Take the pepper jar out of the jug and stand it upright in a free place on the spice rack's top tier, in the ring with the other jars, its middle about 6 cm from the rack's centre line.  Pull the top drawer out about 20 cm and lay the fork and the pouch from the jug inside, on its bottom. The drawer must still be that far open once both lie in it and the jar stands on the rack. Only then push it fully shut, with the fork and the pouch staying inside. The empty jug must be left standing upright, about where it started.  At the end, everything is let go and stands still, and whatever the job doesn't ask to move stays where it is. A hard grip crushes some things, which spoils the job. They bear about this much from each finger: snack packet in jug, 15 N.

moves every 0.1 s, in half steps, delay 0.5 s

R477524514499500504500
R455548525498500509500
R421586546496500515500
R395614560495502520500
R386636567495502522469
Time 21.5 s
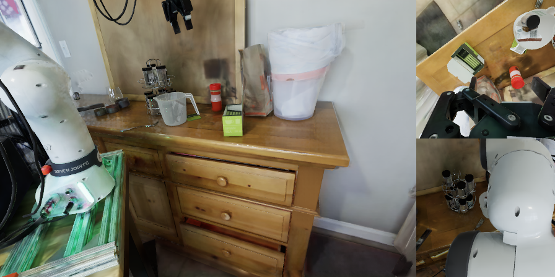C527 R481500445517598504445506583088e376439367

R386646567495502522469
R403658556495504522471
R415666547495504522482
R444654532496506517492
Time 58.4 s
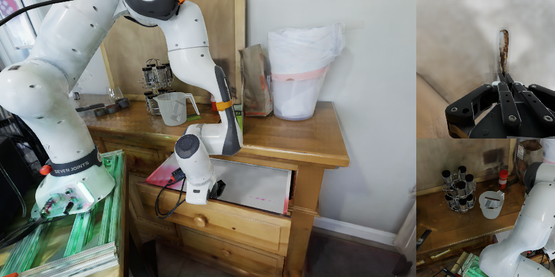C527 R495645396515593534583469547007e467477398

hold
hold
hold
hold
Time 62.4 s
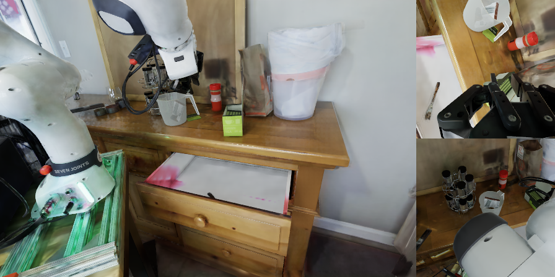C527 R485533414506570571556438556030e371442366

R436582662465536500500e494502569
R455612638466546506500
R472630622470554511500
R491622589482542512500
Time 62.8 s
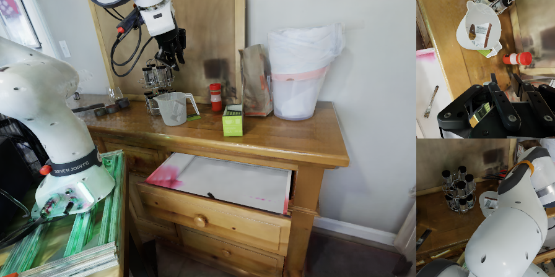C527 R473522438511581557553447566030e353451368

R505610565495526512500
R509566545503512512500
R505532536509504510500
R500508533511502510500
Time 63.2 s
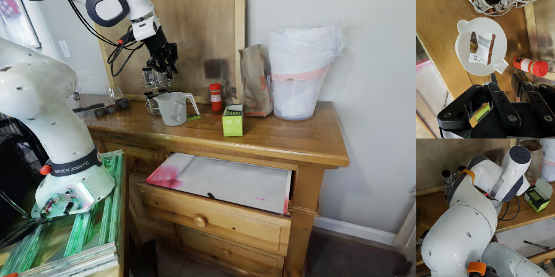C527 R463535458522591535565460565030e349454375

R495496532510500506500
R492492529507500504500
R494490526507500502500
R493492522507498502500
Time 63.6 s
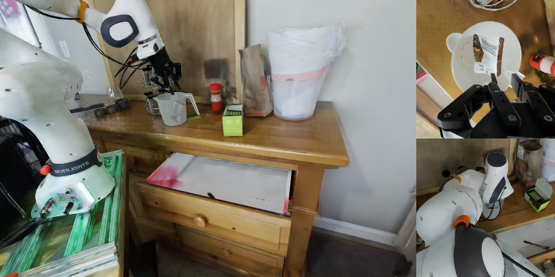C527 R463552464524594523575467557030e355450387

R495496514
R497500505
hold
hold
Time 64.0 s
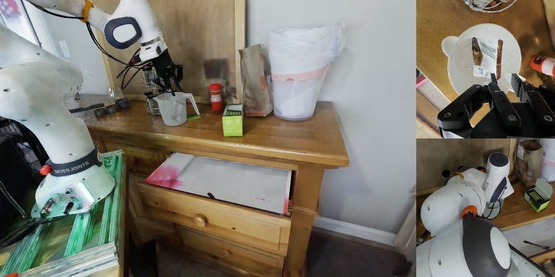C527 R463552466522594525576467556030e359448388

hold
hold
hold
hold
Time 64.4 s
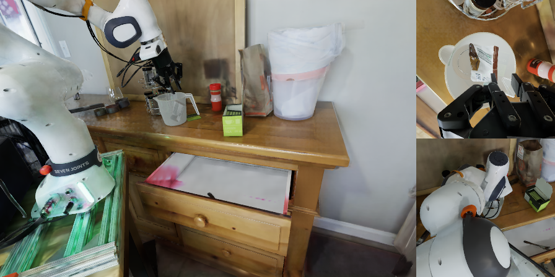C527 R463551468522594527577467555030e359448388

hold
hold
hold
R498506500
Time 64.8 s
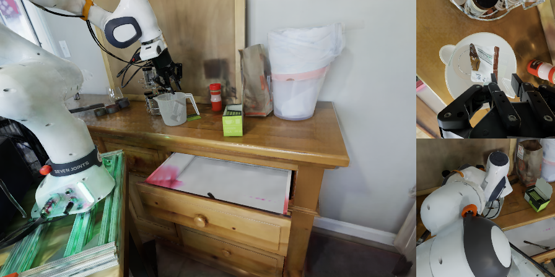C527 R463552468521594527576467556030e359448388

R499512502
R499516502502500500500
R501520504504498499500
R505522503505498497500
R506522501505498495500
R504524501
R504524501503500495500
R502522501
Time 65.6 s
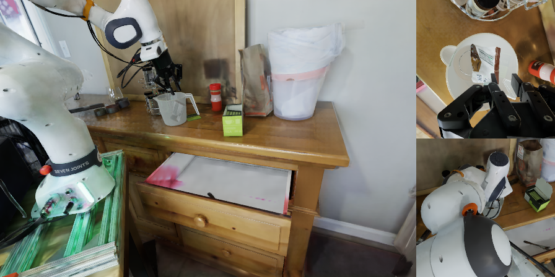C527 R462553469520594528576467556030e360447388

R504524499503500495500
R504524499505498495500
R506524499503498495500
R503524497
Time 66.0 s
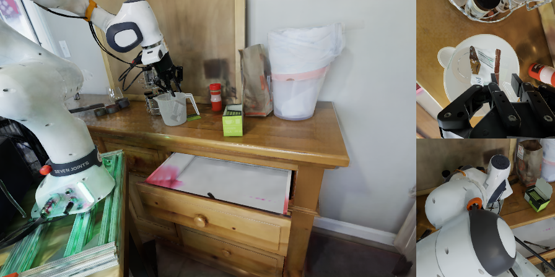C527 R462555469520593530575466556030e363446389

R501526498501500498500
R501524498
R503524497
R503524495
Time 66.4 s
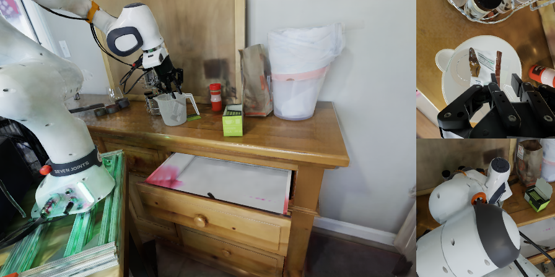C527 R462557470520593532575464556030e366445389

R503522495
R503524495
R503524495
R502524493e517496510
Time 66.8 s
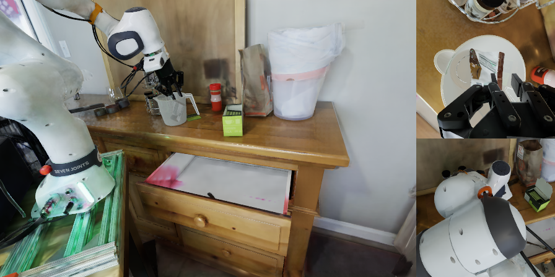C527 R462560471520592533575464556030e369443390

R502524493e519496510
R502524493
R503522495
R501522494
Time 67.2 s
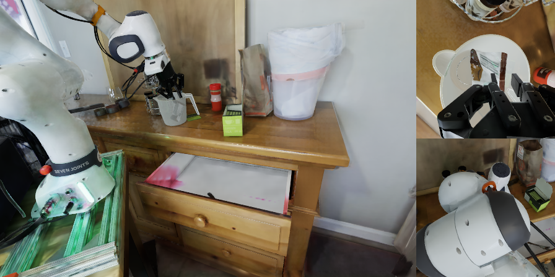C527 R462563471520592533575464556030e372442391

R500524492498500499500
R500520490
R495516487491498504500
R490512486486496510500
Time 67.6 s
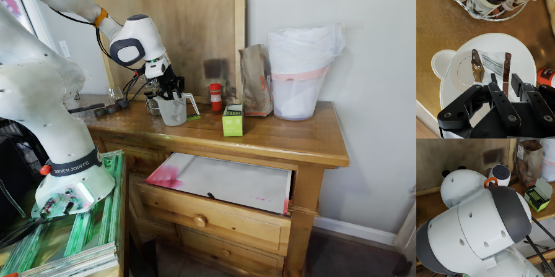C527 R462565471520592533575464556030e375441392

R488508484484496512500
R488502484481498517500
R486496485476498520500
R488494484476500520500
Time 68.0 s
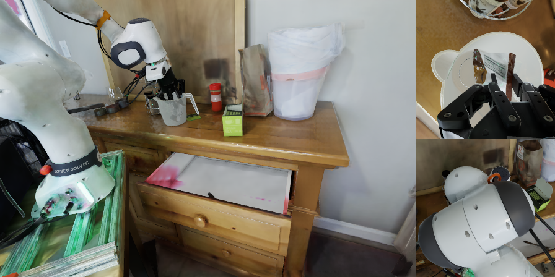C527 R462568470518593533575465556030e378441393

R490492484474500521500
R488492482473500523500
R490494484476500518500
R488494486474500521500e525500519
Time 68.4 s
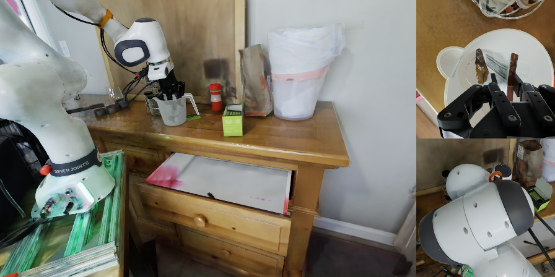C527 R460570469510596528576475561030e379441394

R485494487473500523500
R487496489476500520500
R493498496482502512480
R496504499489502507480
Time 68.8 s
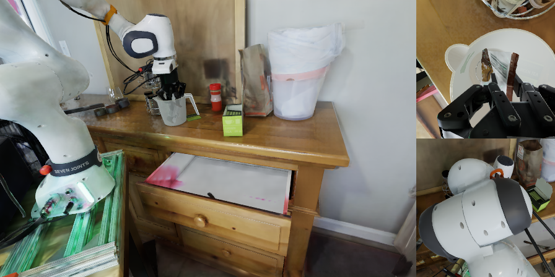C527 R458569466497598518576491564030e380441397

R494510499492502502483
R494514499492502500494
R494516499493502498500
R493518498493502498500
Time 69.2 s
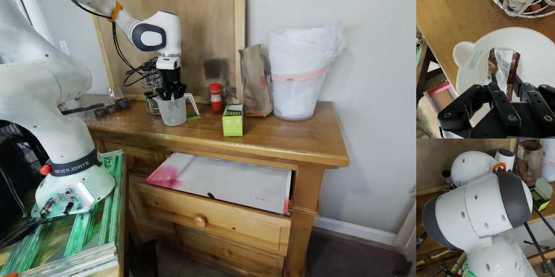C527 R456569464486599507575506566029e383441399

R493516498493502498500
R495514497493504496500
R497514497493504496500
R497512497493502496500
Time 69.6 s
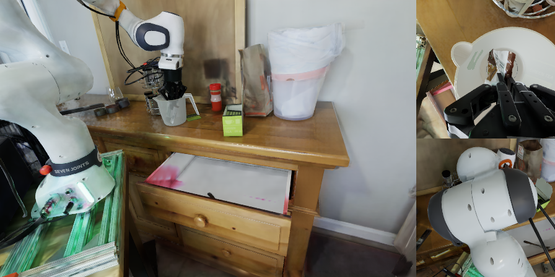C527 R456569465483598506575509566010e387441400

R497512497495502495500
R497510497495502495500
R497510497495502497500
R497510497
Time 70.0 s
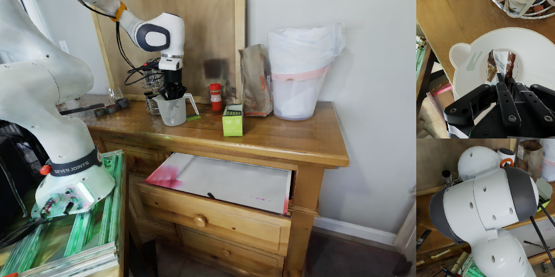C527 R456570465482598506575509566010e388441400

R497510497
R497510497
R497510497
R497510497
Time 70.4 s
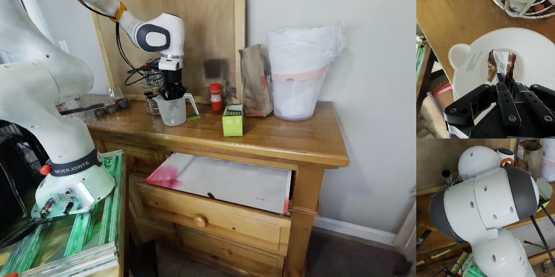C527 R456570465483598505575510566010e388441400

R497510497
R500496498
R502482500
R504466501
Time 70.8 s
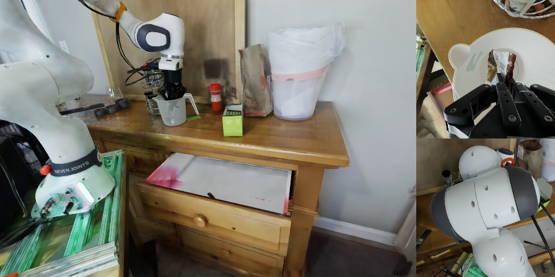C527 R456570465483598505575510566010e388440400

R505452503
R505426503498502492500
R504406501500502490500
R502384500503504485500
R498370500504504483500
R496366499506502482500
R493368498508502482500
R491406498507502486500
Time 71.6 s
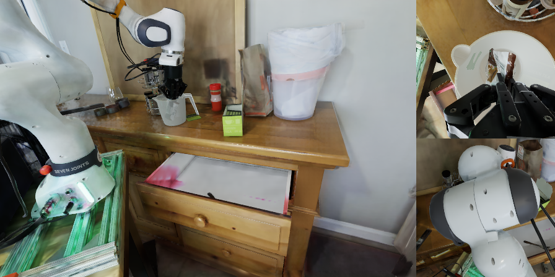C527 R456565465482598506575510566010e386441399

R491442496504500491500
R491472496
R493486496
R493490498
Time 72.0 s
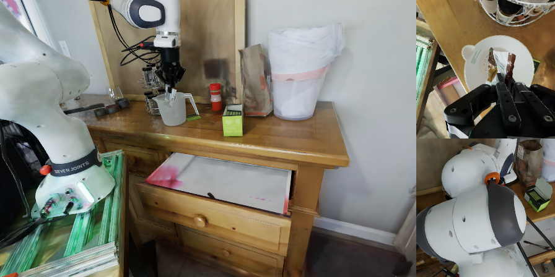C527 R457549466487599508576505564010e374443396

R493490498
R494492499
R496492499
R496496499
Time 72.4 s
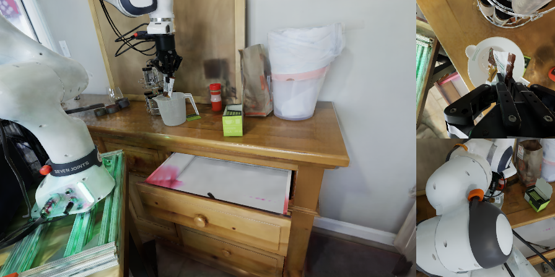C527 R457540466492599509577500564010e366446395

hold
hold
R500504498
R501504498
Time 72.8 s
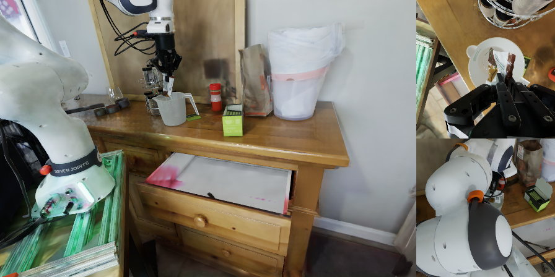C527 R457539466492599510577500564010e365446394

R501504498
hold
hold
hold
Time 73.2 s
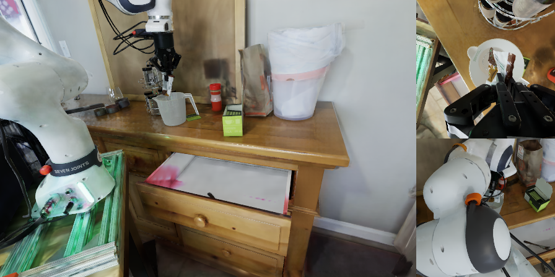C527 R456539466492599510576500565010e364446394

hold
hold
hold
hold
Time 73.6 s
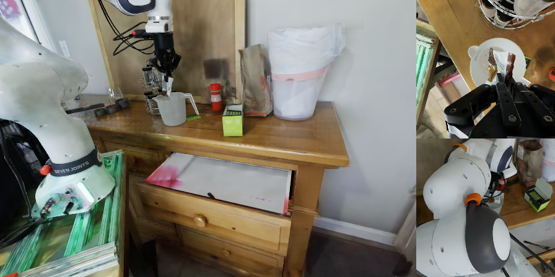C527 R456539465492599510577500564010e364446394

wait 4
R507472496502498501500
R512442491502494501500
R534420453503486503500
R550406416501478504500
R567430377500474502500
R576460354500474500500
R577502343501476496500
R576534338502478491500
R576562340503482487500
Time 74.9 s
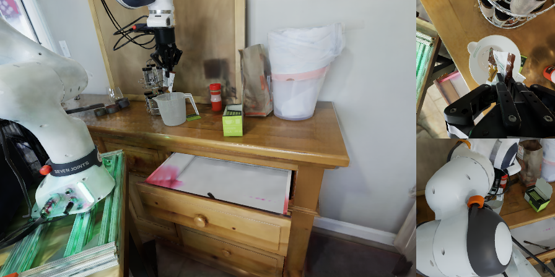C527 R459533462491599513574498567010e365446393

R579578343504484483500
R577590350505486478500
R576598356507486478500e546478479
R576608364507486478500e567470471
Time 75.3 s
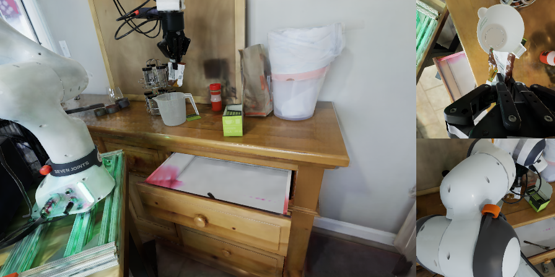C527 R472526443492598516565493575010e366444390

R576616371509488479500
R578624380511488479500
R578630391514490480500
R580636398514490482500
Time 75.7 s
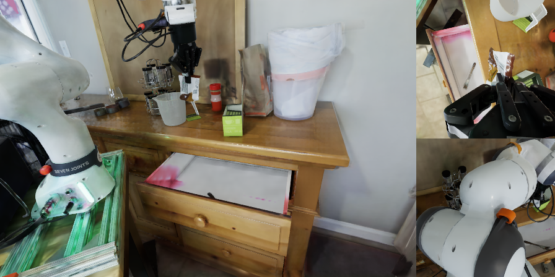C527 R484535421500598521559483579010e369443389

R584642404515490484500
R588648411513488487500
R594652420512488489500
R601658432510486491500
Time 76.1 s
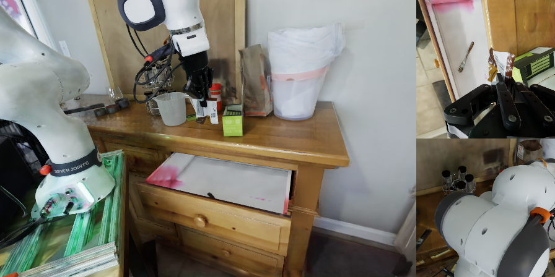C527 R496550401512595527551470581010e380439384

R609664441509486494500
R612674452504486499500
R612682461502486501500
R601682492499488504500
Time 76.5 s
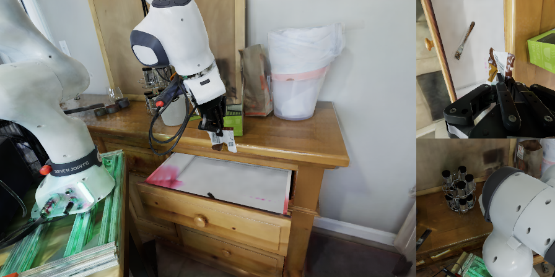C527 R506569386521591536544459580010e403436377

R592678521499490506500
R574662550499494504500
R564644569
R553628574
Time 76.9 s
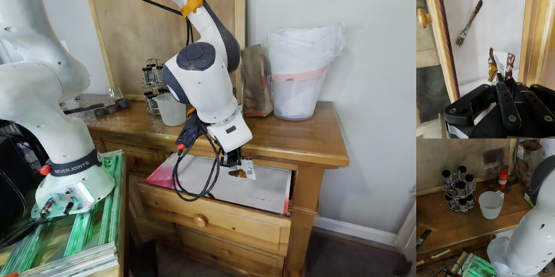C527 R517589376522589541538454580010e432443370

R546616569
R540602562e571592520
R536594555e562586520
R530570538
